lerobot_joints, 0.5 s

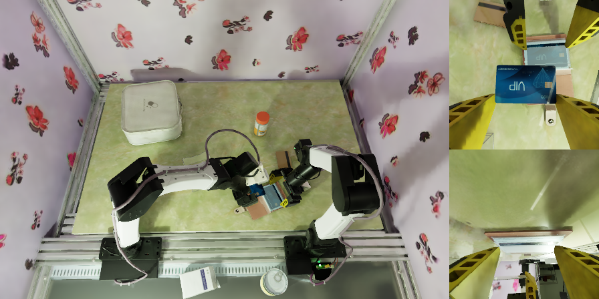R joints 4 94 42 -48 -31 71, 192 -203 24, -19 51 -84, -94 -35 0, 79. L joints -63 108 68 -21 4 10, 199 -91 61, 17 -45 -87, -95 -31 -3, 84. Camera -170 0 972, 50 -1 -87, -1 -100 0
{"right_j1.pos": 4.0, "right_j2.pos": 94.2, "right_j3.pos": 41.9, "right_j4.pos": -47.6, "right_j5.pos": -31.3, "right_j6.pos": 71.3, "right_grip.pos": 85, "left_j1.pos": -63.4, "left_j2.pos": 107.6, "left_j3.pos": 68.2, "left_j4.pos": -21.3, "left_j5.pos": 3.5, "left_j6.pos": 9.7, "left_grip.pos": 91}

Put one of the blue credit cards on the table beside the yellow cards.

{"right_j1.pos": 3.9, "right_j2.pos": 94.4, "right_j3.pos": 42.2, "right_j4.pos": -47.8, "right_j5.pos": -29.8, "right_j6.pos": 71.4, "right_grip.pos": 86, "left_j1.pos": -53.3, "left_j2.pos": 118.5, "left_j3.pos": 82.6, "left_j4.pos": -29.3, "left_j5.pos": 12.9, "left_j6.pos": 25.6, "left_grip.pos": 87}
